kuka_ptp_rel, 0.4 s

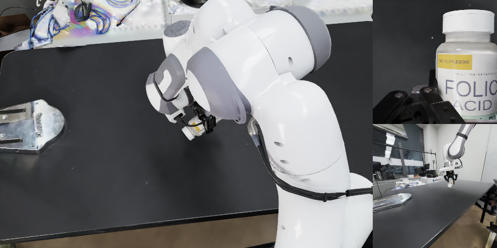R joints 38 24 -26 -129 1 145 88, 514 75 68, -6 -19 -98, 97 23 -10, 50. Camera -333 320 1156, 61 -14 -78, -22 -97 0

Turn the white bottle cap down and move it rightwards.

PTP_REL {A1 2.99, A2 2.63, A3 -5.21, A4 1.59, A5 -7.20, A6 -2.12, A7 6.88}
GRIP(10.8)
